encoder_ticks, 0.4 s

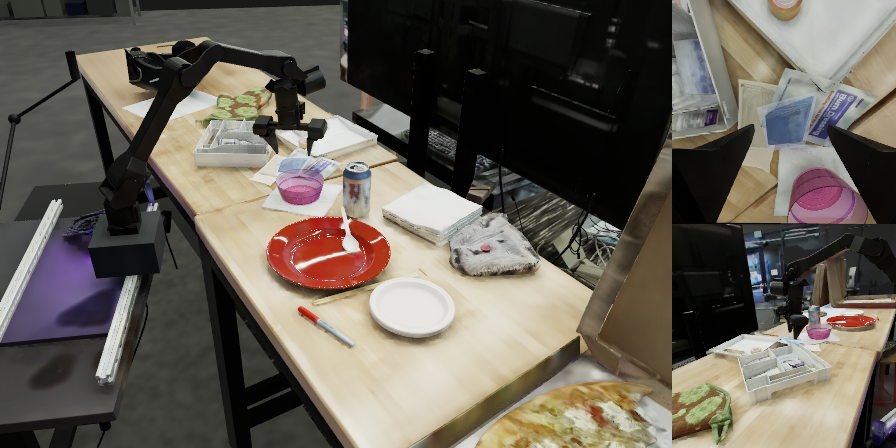R joints 28 128 108 -63 -5 -42, 406 227 60, 8 13 -99, 93 -35 3, 84. Camera 312 -1167 718, 13 83 -54, 99 -15 0
2361,3506,3281,1334,1996,1575,84

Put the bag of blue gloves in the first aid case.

2339,3483,3248,1314,1986,1490,84
